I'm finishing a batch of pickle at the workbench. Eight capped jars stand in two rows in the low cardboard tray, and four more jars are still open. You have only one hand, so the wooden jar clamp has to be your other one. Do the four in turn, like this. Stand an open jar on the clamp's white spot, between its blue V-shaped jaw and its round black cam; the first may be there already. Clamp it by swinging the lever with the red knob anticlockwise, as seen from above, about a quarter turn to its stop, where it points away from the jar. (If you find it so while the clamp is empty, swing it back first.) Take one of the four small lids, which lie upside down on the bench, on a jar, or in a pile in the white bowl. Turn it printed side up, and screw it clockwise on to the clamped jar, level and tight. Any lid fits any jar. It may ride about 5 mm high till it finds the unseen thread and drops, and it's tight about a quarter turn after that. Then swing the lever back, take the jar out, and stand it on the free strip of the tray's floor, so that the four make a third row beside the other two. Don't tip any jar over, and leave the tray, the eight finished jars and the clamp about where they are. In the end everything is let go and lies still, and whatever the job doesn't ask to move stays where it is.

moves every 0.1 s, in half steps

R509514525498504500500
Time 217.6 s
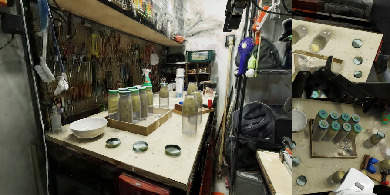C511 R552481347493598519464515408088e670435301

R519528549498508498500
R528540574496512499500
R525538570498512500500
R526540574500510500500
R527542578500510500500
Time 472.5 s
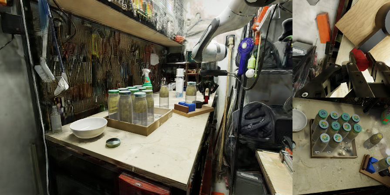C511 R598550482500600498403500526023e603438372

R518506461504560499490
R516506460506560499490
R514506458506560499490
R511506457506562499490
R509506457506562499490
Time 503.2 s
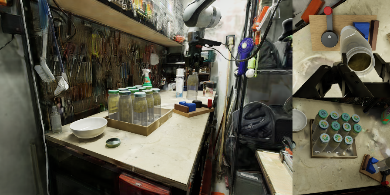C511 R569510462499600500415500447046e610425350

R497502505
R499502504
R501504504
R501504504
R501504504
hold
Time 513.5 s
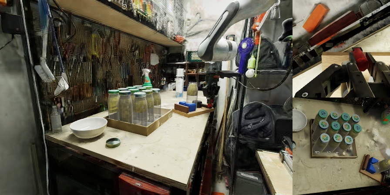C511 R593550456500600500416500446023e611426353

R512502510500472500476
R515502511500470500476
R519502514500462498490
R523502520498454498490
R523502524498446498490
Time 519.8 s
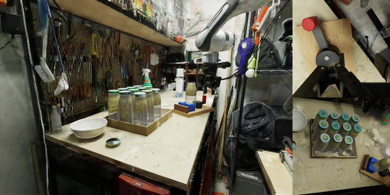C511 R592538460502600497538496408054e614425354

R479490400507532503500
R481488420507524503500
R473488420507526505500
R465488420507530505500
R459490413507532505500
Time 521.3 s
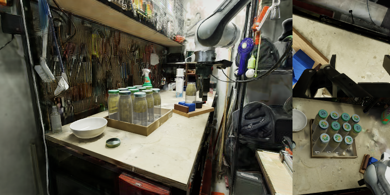C511 R566539419502600497479498402078e624419332

R449492450507524503500
R444492448507526505500
R444492446505530505500
R436494438505534505500
R449492450505526505500
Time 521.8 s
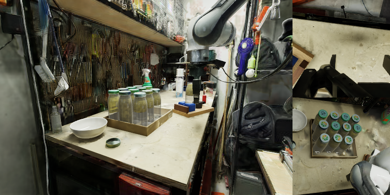C511 R556539409503600498463500407078e624419330

R444494446505526505500
R441492445504530507500
R432494437504534507500
R446494448504526507500
R441494445504528507500
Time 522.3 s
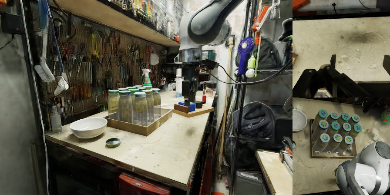C511 R546539400503600499448501415078e622419328

R439494443502532508500
R429496435502536508500
R445496450502526508500
R439498452502528508500
R432500451502532510500
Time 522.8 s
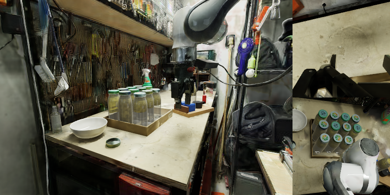C511 R536539390502600501434502425078e621419327

R423502447504534509500
R412504441504536511500
R406506442506538511500
R412506449506536511500
R409506456508536511500
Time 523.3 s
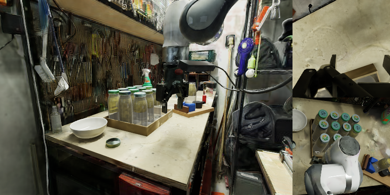C511 R523540378498600504419501442078e617419326

R406506461512538510500
R414506469512534508500
R409508468514534509500
R404508469514536509500
R413508473514532509500
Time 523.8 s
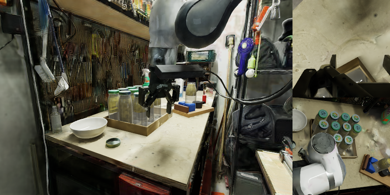C511 R509542371496599514408502462078e611420328

R408510472516532509500
R402512472519534510500
R413510477514530509500
R408514479518530508500
R403516486524532507500
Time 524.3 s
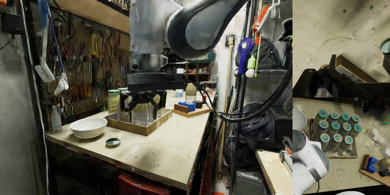C511 R495544367494596528402500480078e602423332

R423512492519526504500
R418518497525526503500
R414520510533526501500
R416520520537522500500
R419524521535518501500
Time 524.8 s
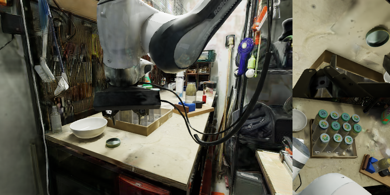C511 R484546366497589545400500494078e590428336

R426532528535516501500
R435534530535516501500
R443532528531514500500
R455524518522510499500
R466524513516508499500
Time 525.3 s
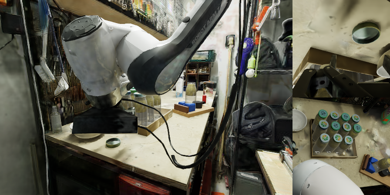C511 R474552371501578563400500502078e576437336

R475522509514506499500
R481520508512504499500
R485520505510504498500
R489520504510504498500
R489518504510504498500
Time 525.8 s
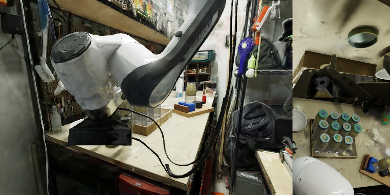C511 R472556372503574568400500504078e571442336

R488518502510504498500
R490516502508504498500
R490510500
R492504502
R492500502
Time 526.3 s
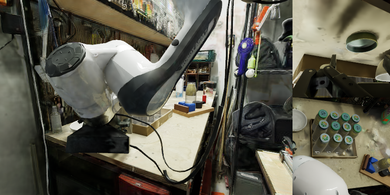C511 R472558372504571570400500505078e569444335

R494500501
R494500501
R496502499
hold
hold
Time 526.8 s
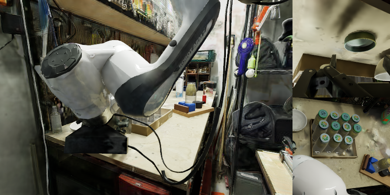C511 R471558372504571570400500506078e568445335

hold
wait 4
R502506498
R500514498
R499518496
R499522496
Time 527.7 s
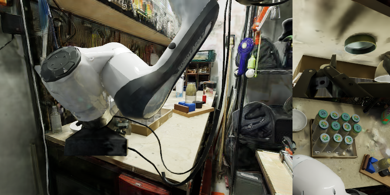C511 R471560372505571571400501506078e567446335

R497524496
R497524496
R496522499
R496516499
R494510499
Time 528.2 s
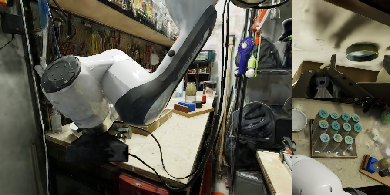C511 R471563372505570571400502506078e566447335

R494504499
R493502497
R495504497
R495504497
R498504498
R498504498
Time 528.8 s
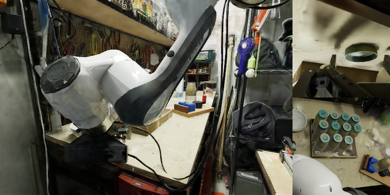C511 R471563372505570571400501506077e565447335

R498504498
R498504498
hold
hold
hold
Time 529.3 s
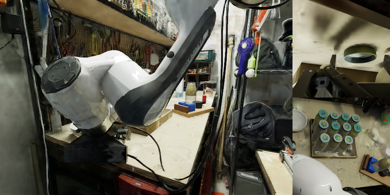C511 R471564372505571571400500506077e565447335

hold
hold
R502500500500498500460
R502500500500498500460
R502500500500500500460
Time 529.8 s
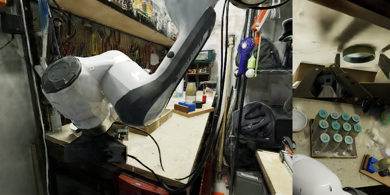C511 R470564372504571571400500506061e565447335

R504500499500500500460
R504500499500500500460
R504500499500500500460
R504500499500500500460
R504500499500500500460
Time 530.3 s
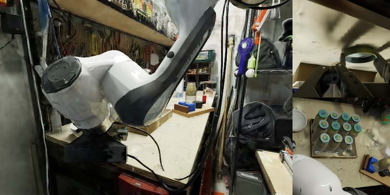C511 R470563372504571571400500505051e566447335

R504500499
R504500499
R504500499
R504500499
R508474498496500499490
R512446498494502499490
R525442495478504501490
R541444489462506502490
R554458487451506500490
R563468487445504501490
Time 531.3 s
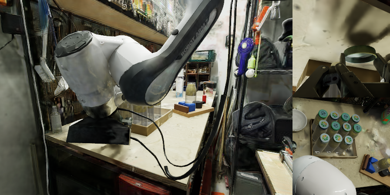C511 R474558371505581558400499510051e573441337

R566476484445504501490
R565482480446504503490
R563484477446504505490
R560484473444504506490
R558484474444502508490
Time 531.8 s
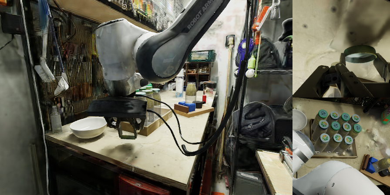C511 R486558369505596527401500516051e584433342

R556482476447502509490
R554482476447502511490
R554482476447502511490
R552480475448502513490
R550480475448502513490
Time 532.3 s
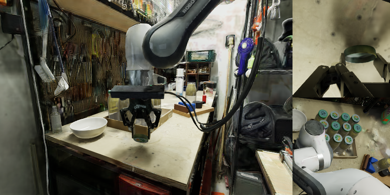C511 R497558366500600493402502521051e593428344

R546478476448502515490
R544478476448502517490
R546476474448502517490
R547474472446502515490
R544472468446502515490
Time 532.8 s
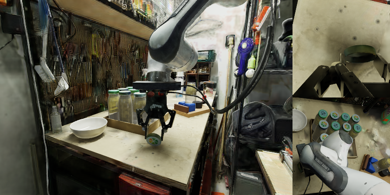C511 R508559364491592462404502527051e599426346

R540470469444500518490
R534470468449500519490
R525472472453500520490
R515474476459500519490
R500474482471498516490
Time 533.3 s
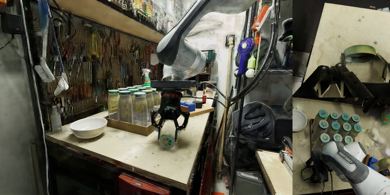C511 R517559361484580442405503530051e602426349

R489482486479498515490
R483486485482496514490
R481488486484496513490
R481492488484496513490
R482492492484498513490
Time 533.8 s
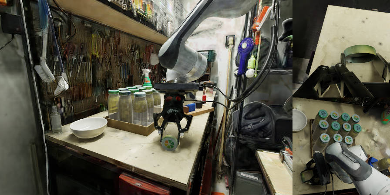C511 R519561360481575437405503531051e602427351

R482496492484498512490
R482494492486498511490
R482494492488496509490
R482494492489496508490
R482494492489494508490
R482494492489494508490
R482494492489494508490
R482494492489494508490
R482494492489494508490
R482494492489494508490
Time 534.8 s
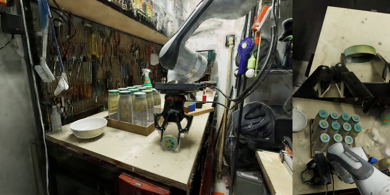C511 R519561360480574435405502532051e602428352

R482494492489494508490
R482494492489496508490
R482494492491498506490
R482494492495500505490
R482494492
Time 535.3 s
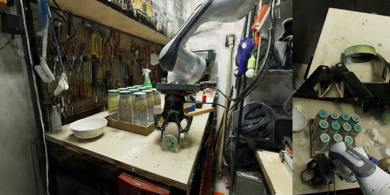C511 R519561360480570432404501530051e601429355

R482494492
R482494492
R482494492498500502537
R482494492498500502537
R482492492498500502537
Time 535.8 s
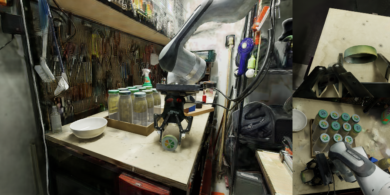C511 R519561359480570431404501529062e601429354

R482490494500502502530
R484462503518502498521
R491438508533502493512
R498436509549502488500
R509440506559502481500
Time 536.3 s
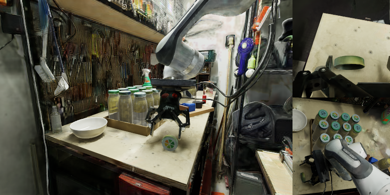C511 R514556358481576438404499529088e602427349

R523462503565502478500
R531480504567504478500
R537494509565504478500
R535498513563504481500
R532500516564504483500
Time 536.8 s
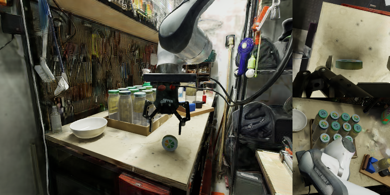C511 R515553357492594467404501527087e606422334

R528498517564506483500
R524496517564506484500
R522492516563504487500
R520492516563504487500
R517490515561504489500
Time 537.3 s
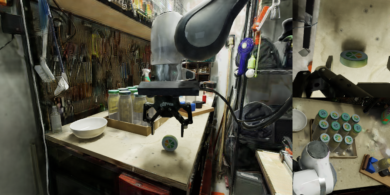C511 R517555358504600501404503528087e607421328

R513494516561502489500
R513496516561502489500
R514508518559502488500
R512518516555504488500
R503516514539504492500
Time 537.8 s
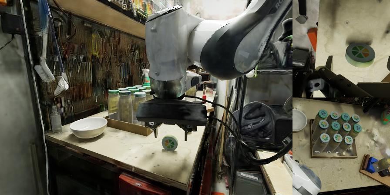C511 R520557358512592536404502528087e605421328

R494516511530504496500
R488512511524502497500
R488510511524500497500
R487510507522500497500
R487512505522500497500
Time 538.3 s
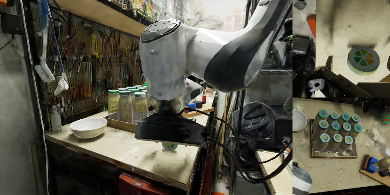C511 R521560359516586548404502529087e599424334

R487512505520500498500
R487508505516500499500
R487502507513500501500
R488496509509500502500
R488492511509500504500
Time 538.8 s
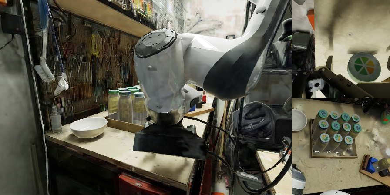C511 R520563358518584552405503530087e595426338

R490490512509500504500
R490488512509498504500
R491492508507498503500
R495494505
R499496504
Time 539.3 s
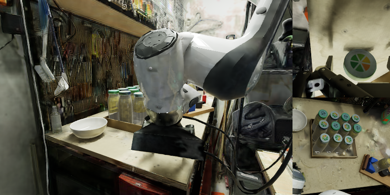C511 R519562359517582555404500529087e595426338

hold
hold
hold
hold
hold
R502498500500500500460
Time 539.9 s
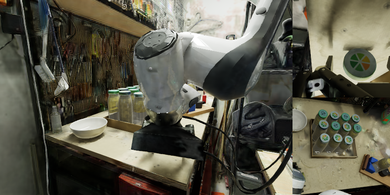C511 R519562360517582555404500529086e595426338

R502498500500500500460
R502498500500500500460
R502498500500500500460
R502498500500500500460
R502498500500500500460
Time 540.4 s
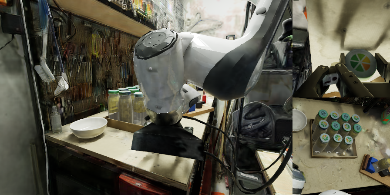C511 R519562360517582555404500529052e595426338

R502498500500500500460
R500498500500500500460
R502498500500500500460
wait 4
R504470501498498500490
R505436503496496501490
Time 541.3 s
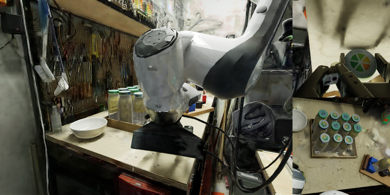C511 R519560360517582555405500530052e596425336

R515424523490484502490
R524420544484470503490
R536434564481458506490
R547446578479454506490
R552454581477450505490
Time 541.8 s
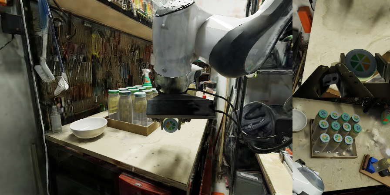C511 R522549368507588546401502511052e611420322

R551460579476450503490
R546464574474448503490
R543466569474448501490
R540470563473448499490
R538472564475448497490
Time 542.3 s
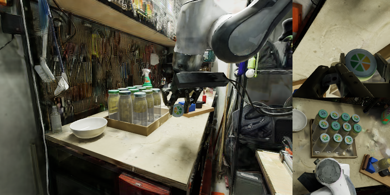C511 R530541384495595531402501481052e623419317

R536474562474448495490
R536476564474448493490
R534476564473448489490
R534474566474448485490
R531472569474448483490
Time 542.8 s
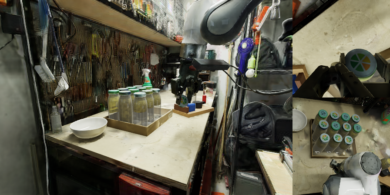C511 R539535396492599515413500451052e628418321

R527474572474448481490
R526478576473450479490
R525482581475450477490
R524486583475450477490
R524486587476450474490
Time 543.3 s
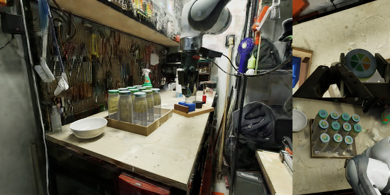C511 R546527408500600500433501426052e625418328

R527486588478450474490
R528486592480450472490
R533486597481452469490
R538486602485452466490
R543484605489450466490
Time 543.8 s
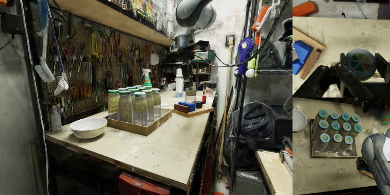C511 R552521420515599492459499409052e616420337

R543484605489450466490
R545484605491450465490
R545482605493452465490
R545482605495452464490
R545482605497452464490
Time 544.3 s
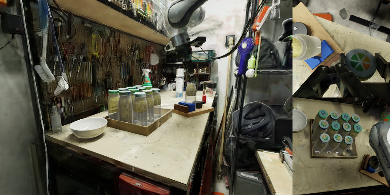C511 R559515435534594497489501401052e609423345

R545482605498452464490
R545482605498452464490
R544482603500452463490
R546482603500452463490
R543484599503454465490
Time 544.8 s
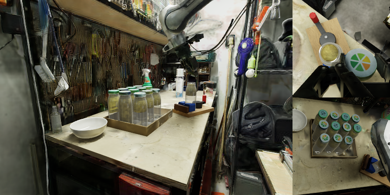C511 R565510449548587510518502402052e605426349

R542488595505454466490
R530498575505466474490
R521514571506466478490
R516528566508466478490
R514534556506472482490
